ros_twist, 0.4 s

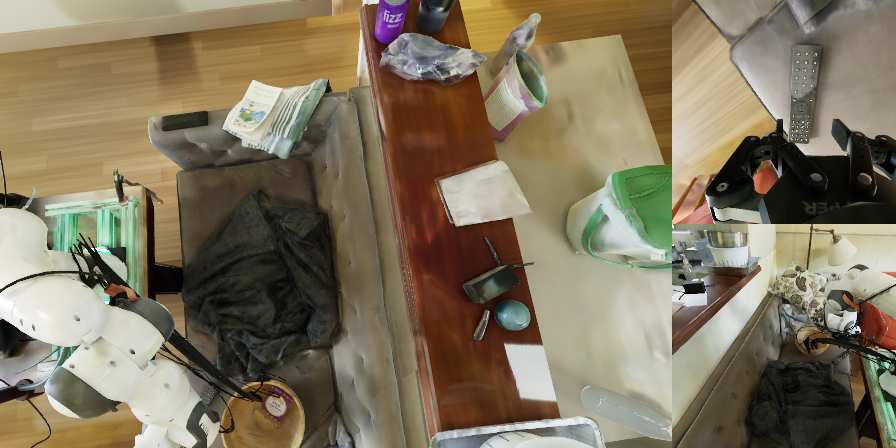R 135 -479 110, -9 -2 -100, 81 -58 -6, 62. Camera 681 -138 1354, 3 21 -98, 99 -13 0

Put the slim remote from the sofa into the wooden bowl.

twist: {linear: {x: 0.005, y: 0.008, z: -0.117}, angular: {x: -0.05, y: -0.06, z: -0.08}}
gripper: {position: 0.062}
